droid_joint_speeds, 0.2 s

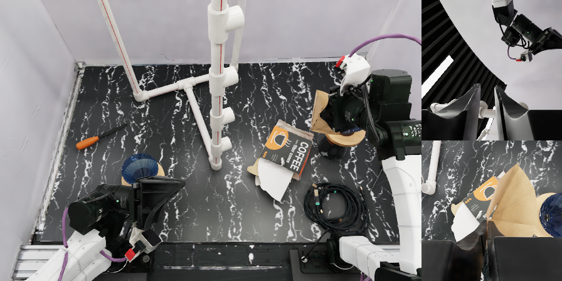R joints 3 63 79 -54 -19 -10, 283 -238 329, 75 36 -56, 41 -91 -3, 0. L joints -28 33 12 68 68 81, 77 104 360, -21 -93 28, 51 -35 -78, 17. Camera -171 20 976, 50 2 -86, 1 -100 -2

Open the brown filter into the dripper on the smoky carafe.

[-0.08, 0.16, 0.08, 0.01, 0.38, -0.21, 1.00, 0.00, 0.00, 0.00, 0.00, 0.00, 0.00, 0.80]
